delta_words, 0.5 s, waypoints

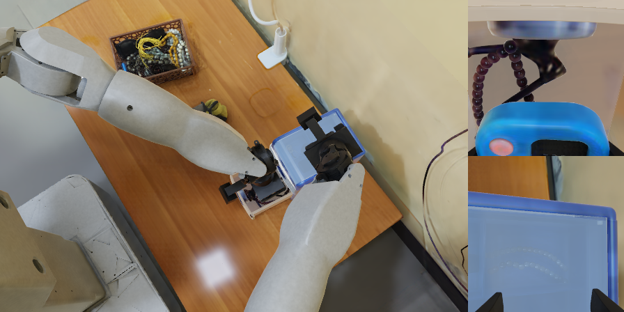R 200 903 311, 9 80 60, 81 -41 43, 49. L 59 1020 242, 14 99 7, -47 0 88, 61. Camera 1089, -2 96 29, 100 2 0

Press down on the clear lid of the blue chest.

R left 6 down 18 near 8 tipnear 2 tipleft 1 open 1 L right 1 down 22 away 1 tipaway 0 close 6
